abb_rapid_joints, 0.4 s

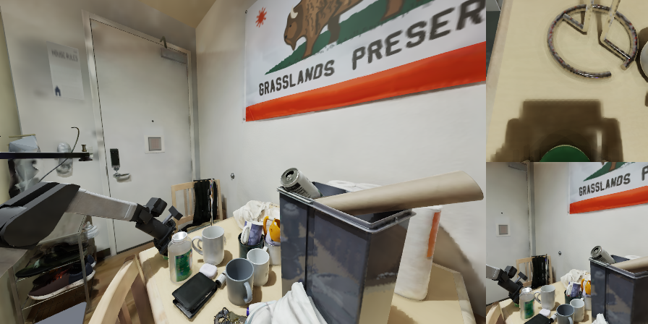R joints 37 132 98 -21 23 29, 460 287 13, 66 1 -75, 1 -100 0, 74. Camera 320 -370 474, 62 77 -12, 78 -63 0
MoveAbsJ [37.1,131.7,98.0,-20.7,23.3,28.7], vmax, fine, tool0;
g_MoveTo 74.0;

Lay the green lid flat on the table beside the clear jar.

MoveAbsJ [38.8,126.1,102.8,-32.6,25.2,30.2], vmax, fine, tool0;
g_MoveTo 73.7;
